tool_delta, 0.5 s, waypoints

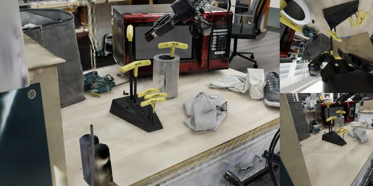R 29 264 1077, -79 62 -1, 1 0 -100, 40. Camera 533, 0 40 92, 100 0 0

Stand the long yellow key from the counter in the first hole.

R502501497499501500499
